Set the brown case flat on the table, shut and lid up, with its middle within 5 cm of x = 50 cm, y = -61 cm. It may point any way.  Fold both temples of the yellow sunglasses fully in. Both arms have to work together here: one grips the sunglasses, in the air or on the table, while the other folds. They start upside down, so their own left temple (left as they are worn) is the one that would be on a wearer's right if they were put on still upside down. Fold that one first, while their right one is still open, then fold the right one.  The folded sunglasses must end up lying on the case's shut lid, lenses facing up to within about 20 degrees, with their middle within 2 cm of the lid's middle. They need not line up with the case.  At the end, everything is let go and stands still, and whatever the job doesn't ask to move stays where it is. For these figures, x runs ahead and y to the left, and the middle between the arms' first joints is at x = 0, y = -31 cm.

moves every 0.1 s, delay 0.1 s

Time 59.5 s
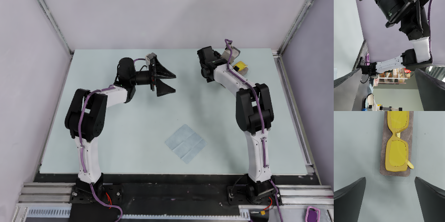C560 R560714427559557558568504427082 L503684392600501507501400501088

R507508496498506493500
R506508498499505494500
R505509499499505494500
R505509498499504495500
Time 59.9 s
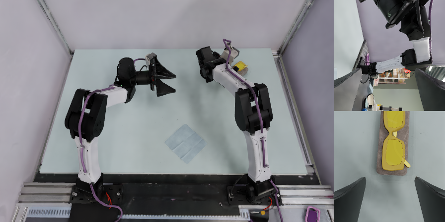C560 R562715426562556556566501425082 L503684392600501507501400501088

R504505499499503496500
R503500499500502498500
R501497500
R499497501
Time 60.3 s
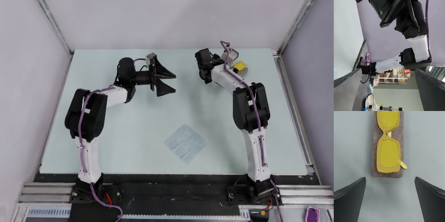C560 R563716426565554553564498423082 L503684392600501507501400501088

hold
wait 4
R502512506502501498500
R505522510503502497500
R507529513504503496500
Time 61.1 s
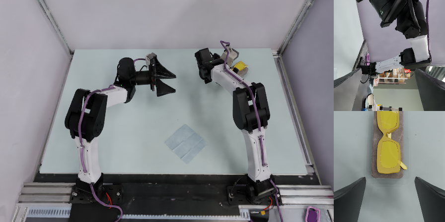C560 R563717427566553553563499422082 L503684392600501507501400501088

R506525511503502496500
R508520509502501497500
R510515508
R511514507
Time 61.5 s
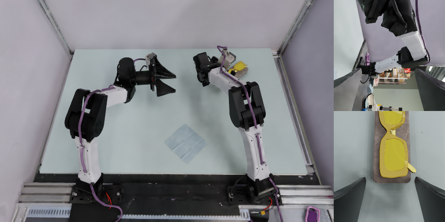C560 R563723430568550554562500422082 L503684392600501507501400501088

R512517505
R514518502
R514520501
R515523501
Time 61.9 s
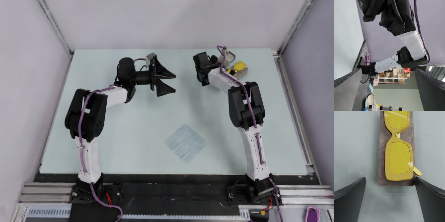C560 R563723431568548555563501422082 L503684392600501507501400501088

R516526502
R516528502
R515529501497501501500
R513529500497501502500
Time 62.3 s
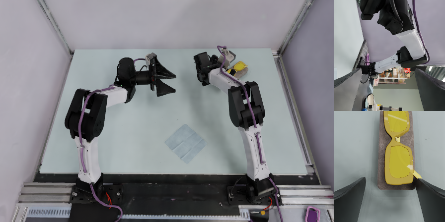C560 R565723432569546555563500422082 L503684392600501507501400501088

R512529499497500502500
R511529498496500503500
R510529498496500503500
R509529498496500503500
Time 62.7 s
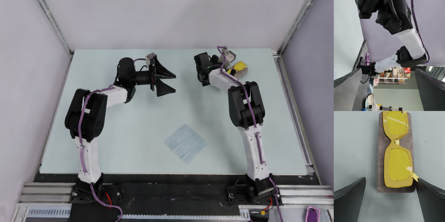C560 R566723433570545555562500421082 L503684392600501507501400501088

R509529498496500503500
R508528498496499504500
R508528498495499504500
R508528498495499504500
